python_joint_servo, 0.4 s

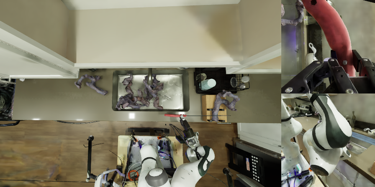R joints -58 -11 -16 -157 81 85 -55, 347 -212 155, 89 45 3, -1 -4 100, 31. Camera 420 54 1150, 9 6 -99, 5 -100 -6
arm.servo_j([-1.016, -0.186, -0.272, -2.748, 1.411, 1.485, -0.957])
arm.gripper.move(0.031)

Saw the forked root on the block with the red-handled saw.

arm.servo_j([-1.016, -0.053, -0.281, -2.617, 1.414, 1.473, -0.973])
arm.gripper.move(0.000)
